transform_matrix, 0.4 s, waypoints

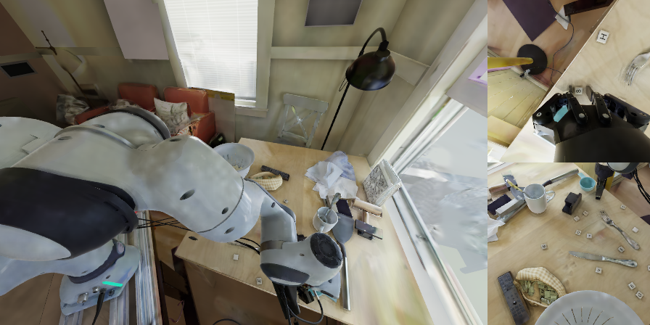R 530 -338 12, 0 1 -100, 19 98 1, 39. Camera 330 -358 709, 35 64 -68, 87 -49 -2
matrix: -0.982 0.187 0.003 0.530 0.187 0.982 0.009 -0.338 -0.001 0.010 -1.000 0.012; gripper: 0.039

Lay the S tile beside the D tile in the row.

matrix: -0.982 0.187 -0.002 0.528 0.187 0.982 0.001 -0.340 0.002 0.000 -1.000 0.013; gripper: 0.000
